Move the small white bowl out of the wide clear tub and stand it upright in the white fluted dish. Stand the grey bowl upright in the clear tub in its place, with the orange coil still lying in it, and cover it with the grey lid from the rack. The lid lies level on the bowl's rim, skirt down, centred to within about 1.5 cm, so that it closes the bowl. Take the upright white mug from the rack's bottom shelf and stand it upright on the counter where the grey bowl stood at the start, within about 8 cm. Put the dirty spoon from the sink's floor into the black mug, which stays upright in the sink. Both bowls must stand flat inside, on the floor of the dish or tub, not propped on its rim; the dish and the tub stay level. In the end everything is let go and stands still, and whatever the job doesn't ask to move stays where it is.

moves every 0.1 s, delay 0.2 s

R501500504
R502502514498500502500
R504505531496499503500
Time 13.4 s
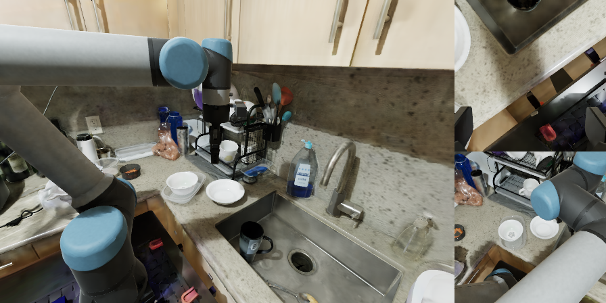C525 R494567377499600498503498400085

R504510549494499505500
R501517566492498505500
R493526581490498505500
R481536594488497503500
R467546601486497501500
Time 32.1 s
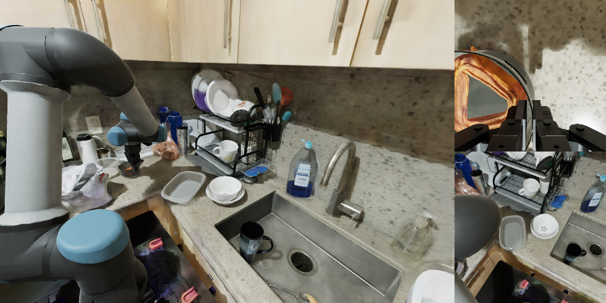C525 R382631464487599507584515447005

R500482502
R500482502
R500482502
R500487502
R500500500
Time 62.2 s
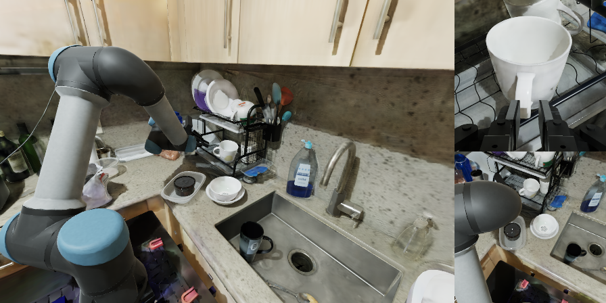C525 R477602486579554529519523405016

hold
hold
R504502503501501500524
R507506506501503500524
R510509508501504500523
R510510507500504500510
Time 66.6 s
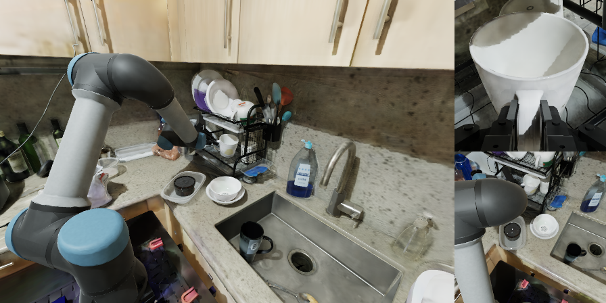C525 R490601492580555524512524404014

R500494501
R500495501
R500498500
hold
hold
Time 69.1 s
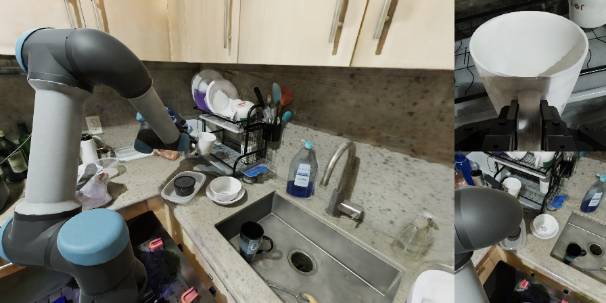C525 R454600484556561555558518421014

R390534476499453494490
R389527464502451492490
R393518454504452491490
R403510449506456490490
R418504450507463491490
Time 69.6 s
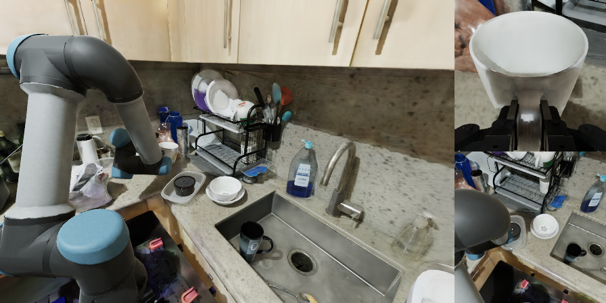C525 R406614472510558581598510481014

R439501457507472493490
R462500470504482496490
R483500486502492498490
R495501496
hold
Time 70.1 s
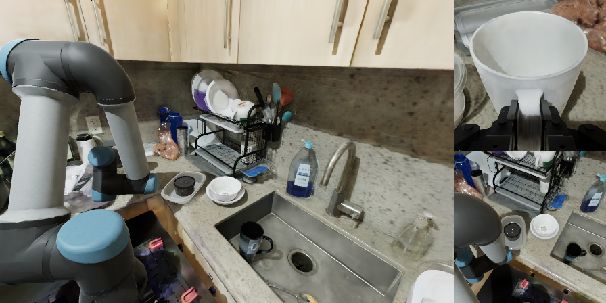C525 R381614456482551584598500521014

hold
hold
R500506499
R500511499
R500516499
R500516499
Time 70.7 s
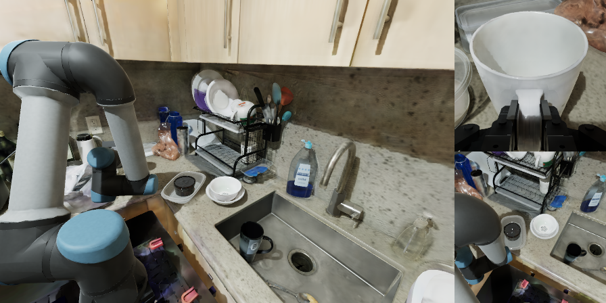C525 R380616455481551584598500522014

R500516499
R500515500
R500513500
R500512501
R500510500
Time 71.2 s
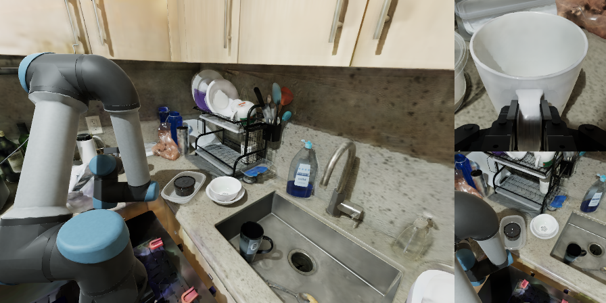C525 R380623455481551584598500522014

R500508501
R500505500
R500503501
hold
R500501501
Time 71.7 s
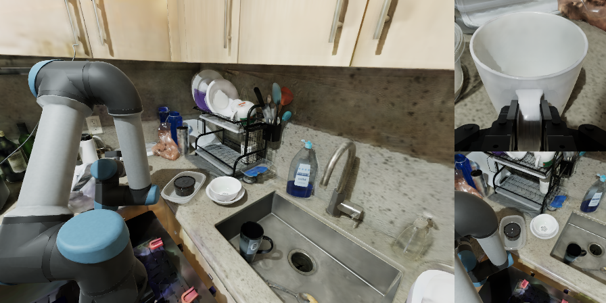C525 R380626455481551584598500522014

R500501500500500501522
R500501500500500501522
R500501500500500500522
R500501500500500500513
hold
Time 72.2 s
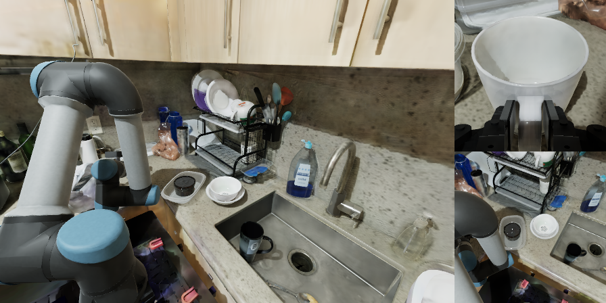C525 R380626455481550584598500522035

hold
hold
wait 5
R501497495
R502495491
R503492488
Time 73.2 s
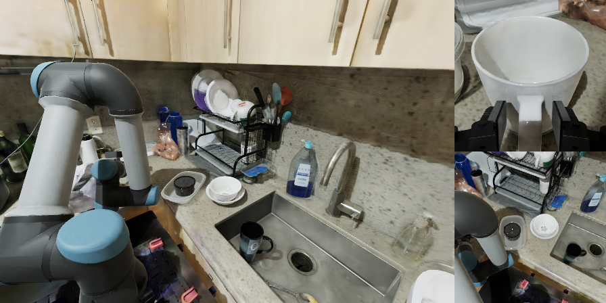C525 R380627455481550584598500522036

R503491488
R503490487
R503490487
R503490488
R502489489
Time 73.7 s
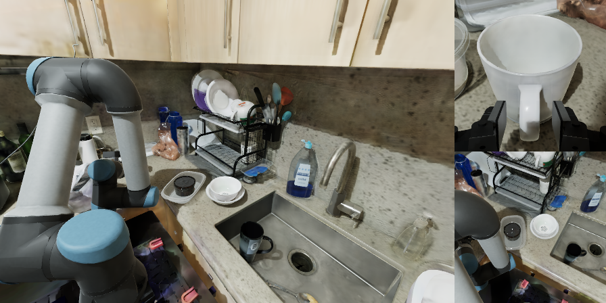C525 R382624449481551584598501522036

R502487491
R501485493
R501484496
R500483498
R500483499
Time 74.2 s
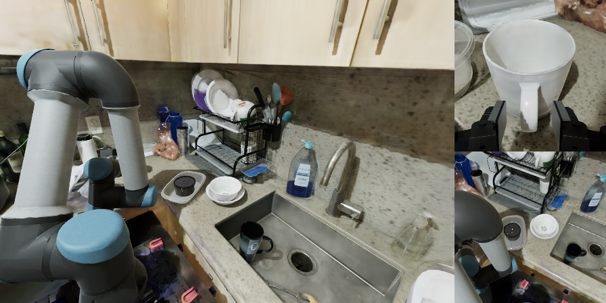C525 R383619445481551584598501522036

R500483499
R500489499
R500494500
hold
hold
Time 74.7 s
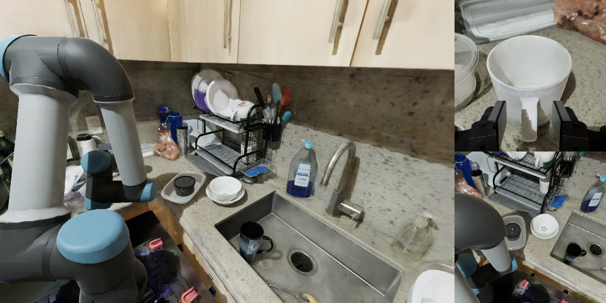C525 R383613445481551584598501522036

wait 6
R502500501
R511501505498503501500
R525502512496507501500
R540503518494512503500
R554503521493516503500
R567503522492520505500
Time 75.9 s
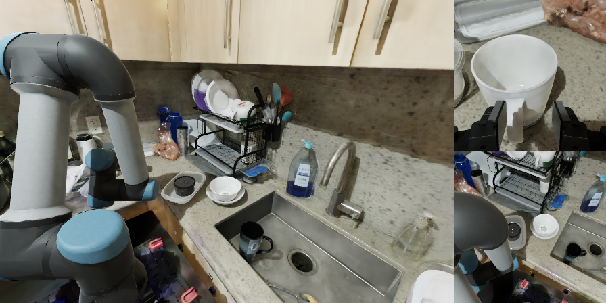C525 R390614449486554583599502515036

R579503521491524505500
R590502517490527507500
R599501511489529507500
R606499502489531508500
R611497492490533509500
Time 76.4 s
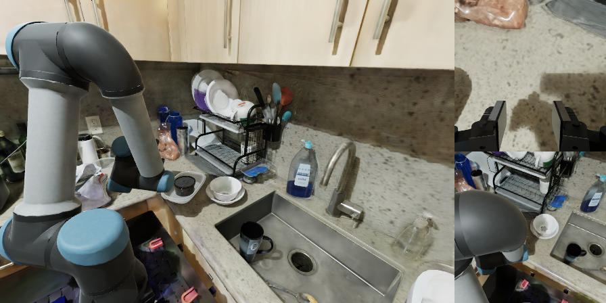C525 R427615457511566574596511476036

R613495480490535509500
R612493468490536510500
R609491456490536510500
R603489445491537510500
R595487436491537510500
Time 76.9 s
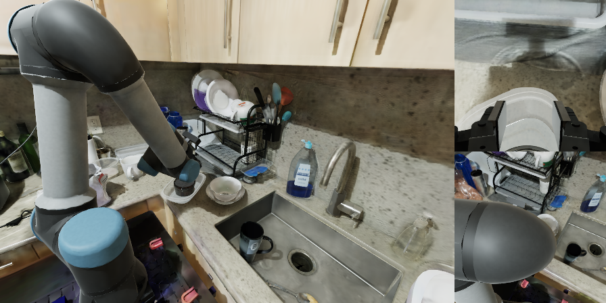C525 R477614446534581549567516428036

R584485428492536510500
R573484423493535510500
R561483421494533509500
R550482422494532508500
R539482424494529507500
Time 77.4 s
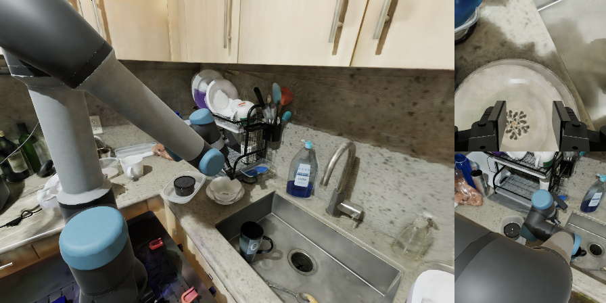C525 R514608414538591516515511402036

R529483430495527507500
R521484436496524506500
R514485446497521505500
R509488456497516504500
R505490468498512503500
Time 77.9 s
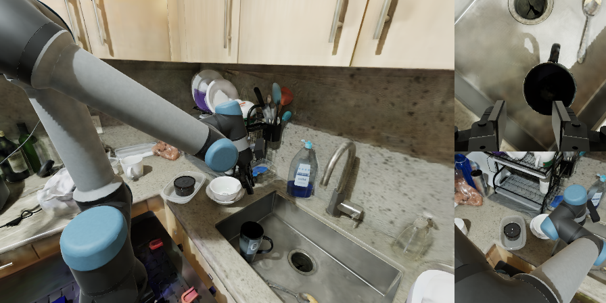C525 R527601383529595495474503404036

R503494480499507502500
R502496491500503500500
R502498498
R502498500
R501499500
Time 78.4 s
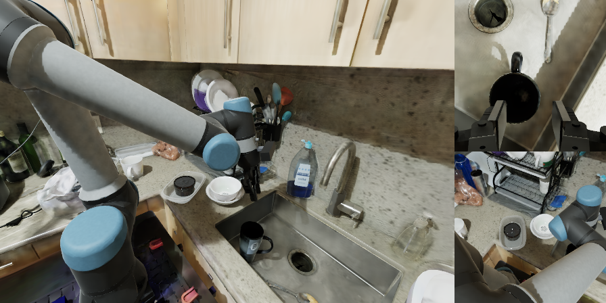C525 R528599374526596490463500407036

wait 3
R504504500500500501500
R513515498500500502500
R525532494500500505500
R535550489501501506500
R541565483502501508500
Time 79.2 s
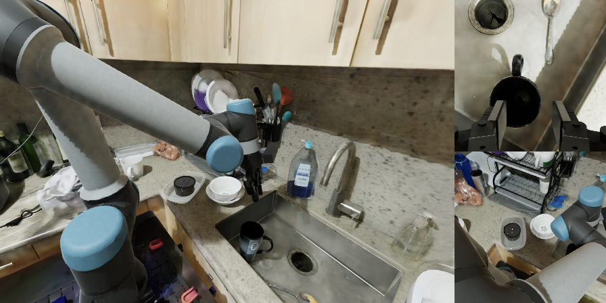C525 R532603373523597490463499407036

R542578478502501509500
R539587473503500510500
R532592470504500509500
R524592468505500509500
R515586470505501508500
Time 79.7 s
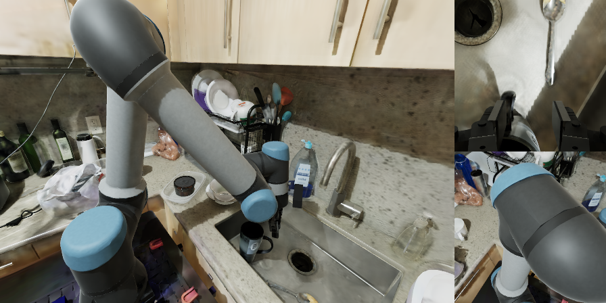C525 R550638363510599494462498407036

R508576474504501507500
R502559480503501505500
R500538487502500503500
R499517494
R500505499
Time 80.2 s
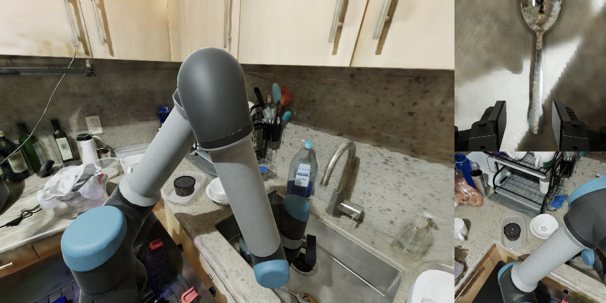C525 R554670352500600499461499408036

hold
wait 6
R499504499500501500494
R498508499500501500494
R497510498500502500494
R497510499
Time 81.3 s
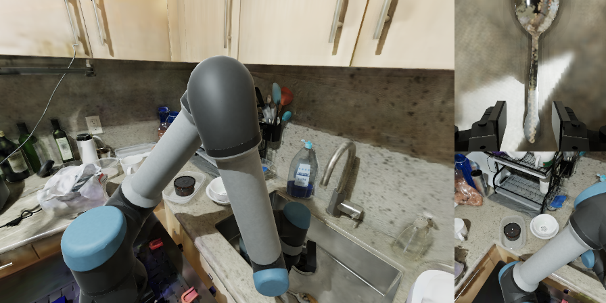C525 R554672351500600500461500408030

R498509499
R498509499
R499507499500501500500
R499507499
R499506500
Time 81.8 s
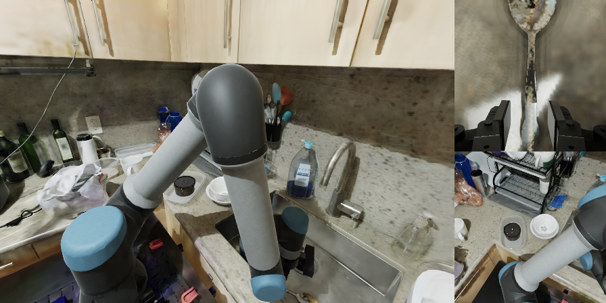C525 R553676351500600500460500408030

R499506500
R499505500
R500504499
R500504499
R500503500
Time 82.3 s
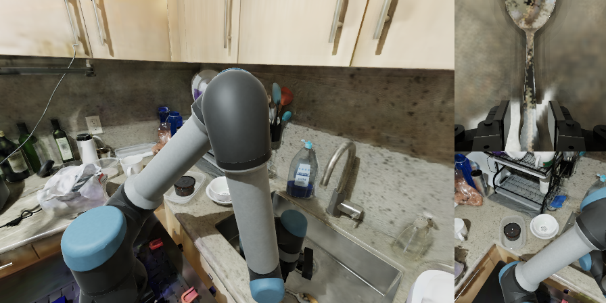C525 R553678351500600500459500409030

R500503500
R500503500
R500503500
R500503500
R501502500
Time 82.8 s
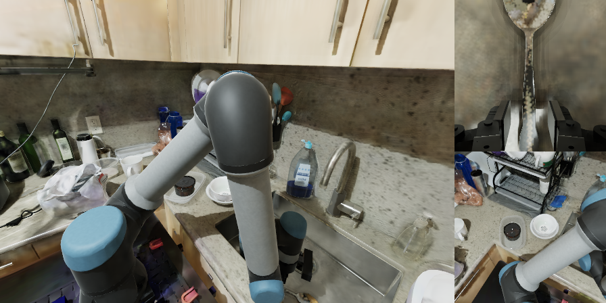C525 R553680351500600500459500409030

R501503500
R501503500
R500503500
R500502500
R500502500
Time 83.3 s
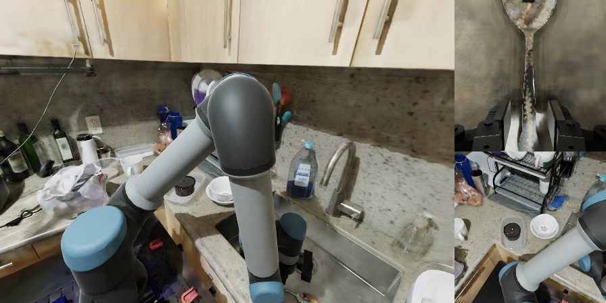C525 R553681351500600500459500409030

R500503500
R501502500
hold
hold
hold
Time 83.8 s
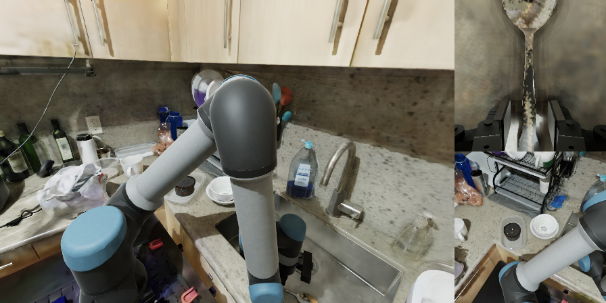C525 R553682351500600500459500409030

hold
R500500500500501500470
R500500500500501500470
R500500500500501500471
R500500500500500500487
R499500500500500500488
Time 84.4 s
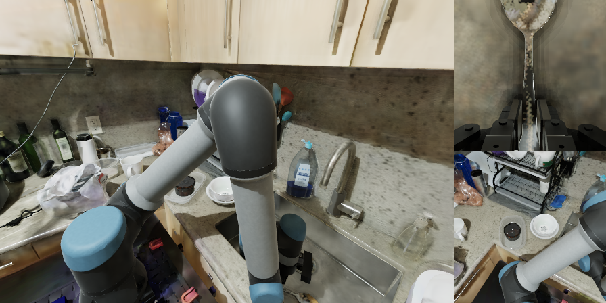C525 R553682351500600500459500409012

R499500500500500500488
R500500500500500500488
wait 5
R499499500
R499495500
R500491500
R501487500
R501485500
R500484500
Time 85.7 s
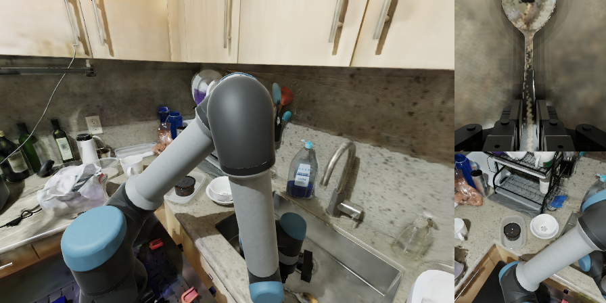C525 R553680351500600500459500409012

R500484500
R500490500
R501495500
hold
hold
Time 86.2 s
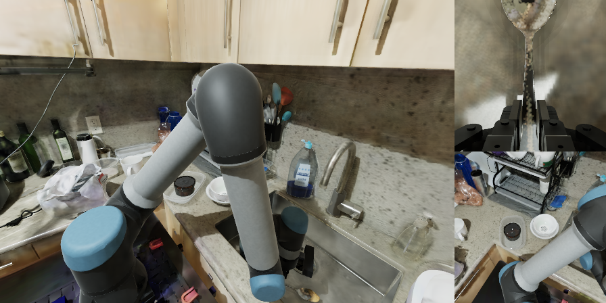C525 R553675351500600500459500409012

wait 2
R501496500
R500488499501500501490
R499475499502500502490
R497462498503500504490
R494451499503501505490
R490443498504501505490
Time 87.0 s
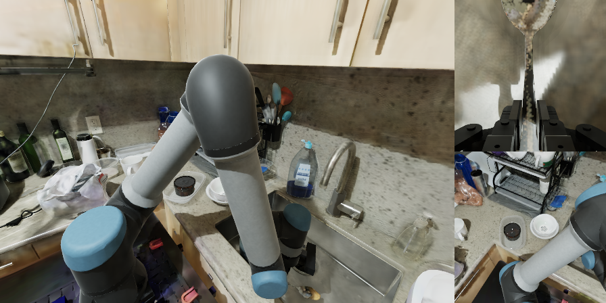C525 R552667351497600502459500409012

R485436499505501505490
R480432499505501506490
R473430500505501506490
R469431501505501506490
R466434502505501505490
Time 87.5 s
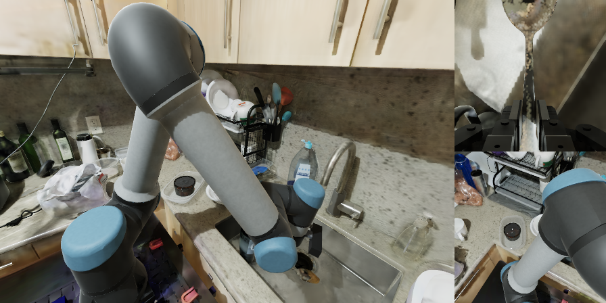C525 R544639350487599509457503410012

R465441503505501505490
R466448503504501504490
R469457503504501504490
R475468503503501503490
R485480502
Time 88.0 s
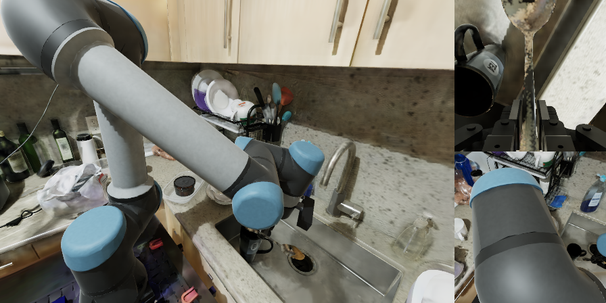C525 R528613352479596516455506411012

R494491501
R499498500
hold
hold
hold
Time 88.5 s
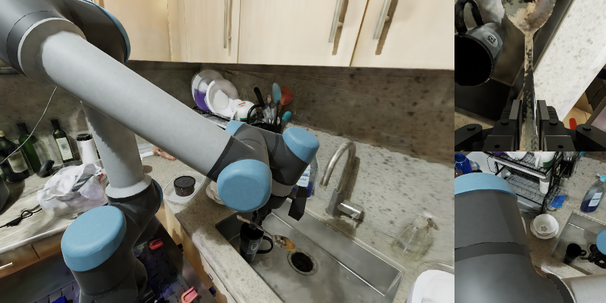C525 R524608352478596518455506411012

R498502504503501503490
R493507517510503510490
R487511535519507519490
R485510550526512528490
R488503557531518534490
R498494557531522537490
R510489551529525536490
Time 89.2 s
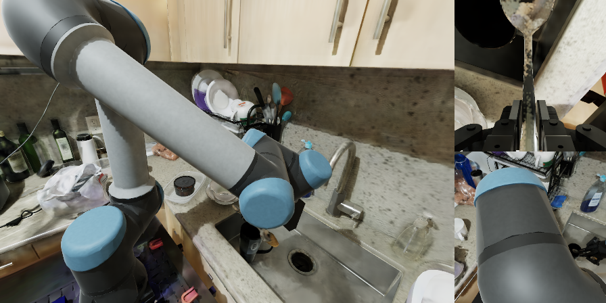C525 R519611369455574549440515422012

R521488541524525533490
R524491529517522527490
R519495517510514518490
R510498507504506508490
R503500501
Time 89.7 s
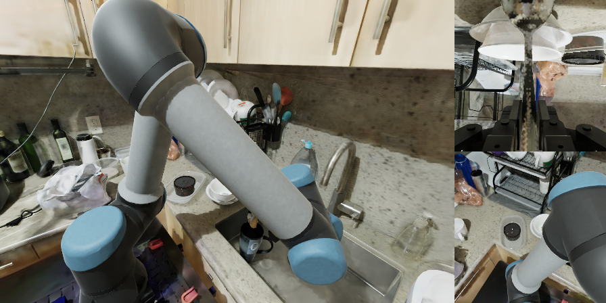C525 R525607386454528585412501452012

hold
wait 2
R500506499
R500512499
R500516500
R500516500
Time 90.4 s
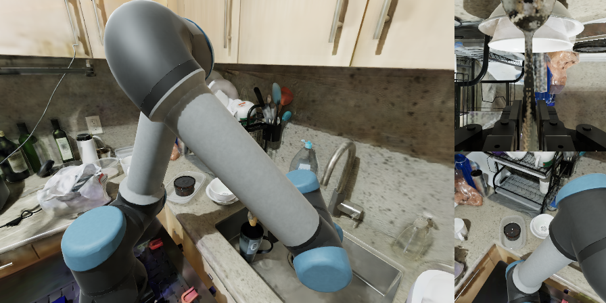C525 R526608387455526585412500453012

R500516500
R499516500
R499516500
R499516499
R499517499
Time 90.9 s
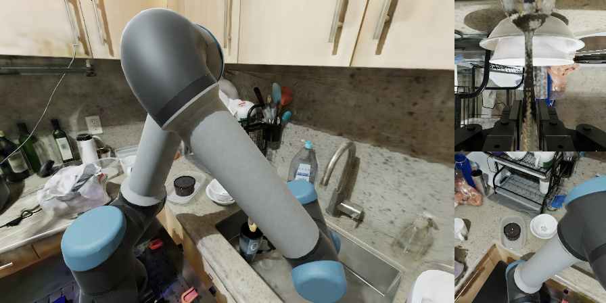C525 R527615386455526585412500453012

R499517499
R499516499
R500516498
R499516498
R499517499
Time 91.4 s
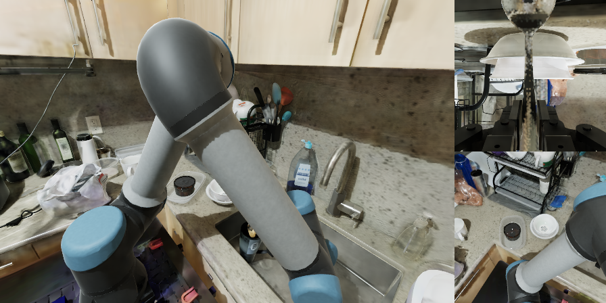C525 R527622386455526585412500453012

R499516499
R500517499
R499516498
R499517499
R499516499
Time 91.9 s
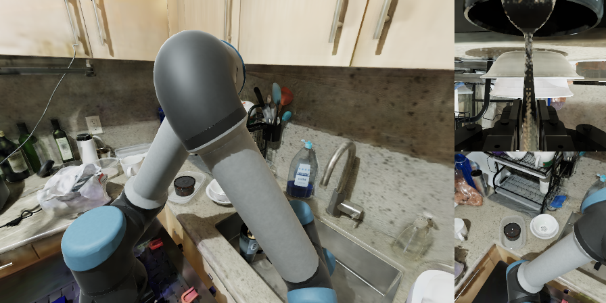C525 R527629385455526585412500453012

R499517499
R499516498
R499516498
R499515499
R500514499
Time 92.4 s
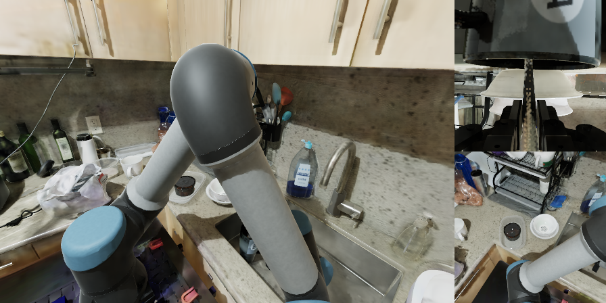C525 R527637385455526585412500453012

R500511500
R500509500
R499506500
R499504500
R500502500
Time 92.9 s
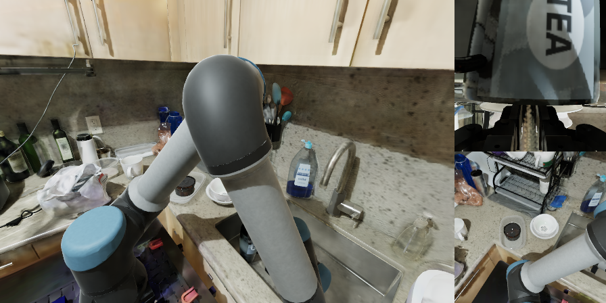C525 R527641385455526585412500453012

R500502500
R499502500500500500514
R499501500500500500514
R500501500500500500514
R500500500500500500507
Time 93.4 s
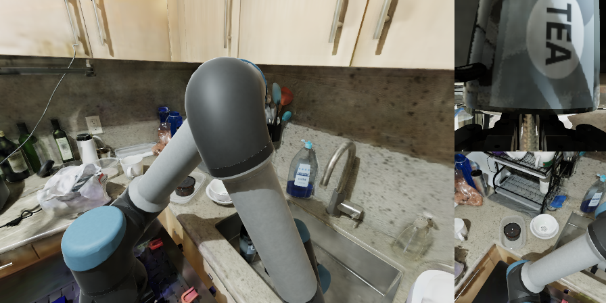C525 R527642384455526585412500453019

hold
hold
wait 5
R501494499
R501489498
R501485498500500500524
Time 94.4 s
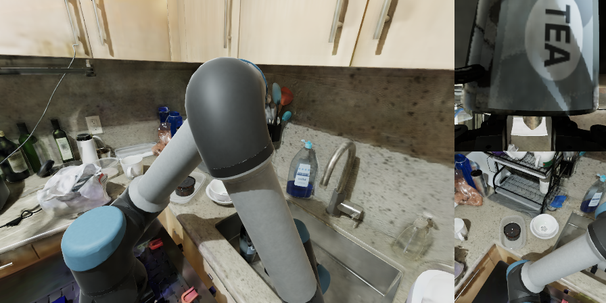C525 R527642384455526585412500453026

R501485498500500500524
R502485498500500500523
R502485497500500500510
R502485497
R502484497
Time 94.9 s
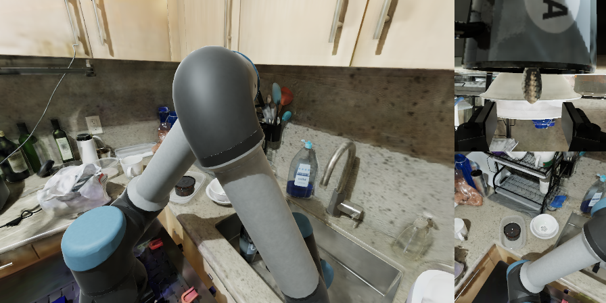C525 R528635384455526585412500453050

R502484498
R502484497
R502485497
R503485497
R502490498
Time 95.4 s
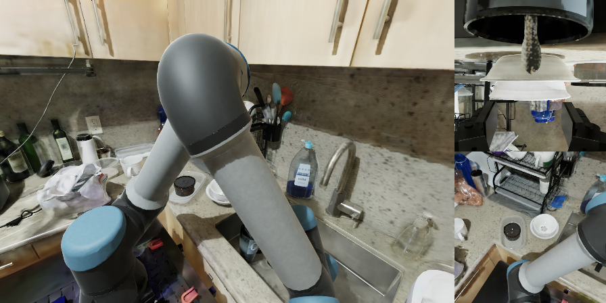C525 R528628383455526585412500453050

R502495499
hold
hold
hold
hold
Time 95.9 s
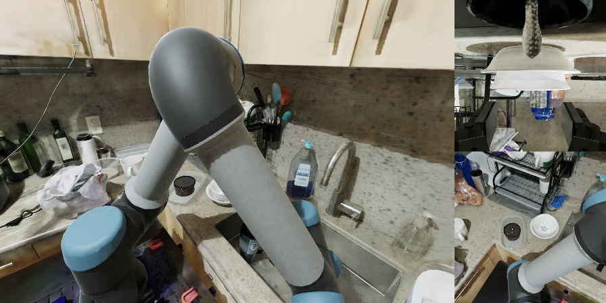C525 R528626382455526585412500453050

hold
hold
hold
hold
hold
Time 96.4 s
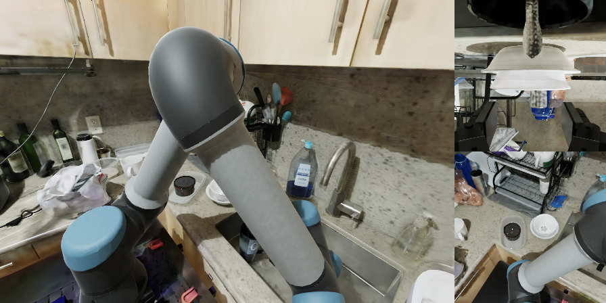C525 R529626382455526585412500453050

hold
hold
hold
hold
hold
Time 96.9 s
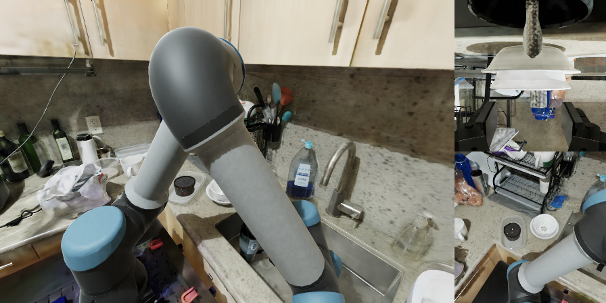C525 R529626382455526585412500453050

done
